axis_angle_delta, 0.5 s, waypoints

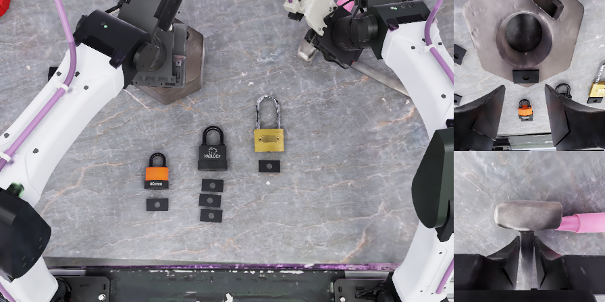R 468 -204 42, 27 35 -90, 88 -46 8, 22. L 389 117 109, 31 -2 -95, -5 -100 0, 59. Camera 142 -6 851, 15 0 -99, 1 -100 0

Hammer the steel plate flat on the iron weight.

right position: -3.1 0.3 -1.8; rotation: 0.27 0.95 0.17 7.0; gripper: 0.0
left position: 0.6 -0.1 -1.2; rotation: 0.55 -0.82 -0.17 0.8; gripper: 6.0
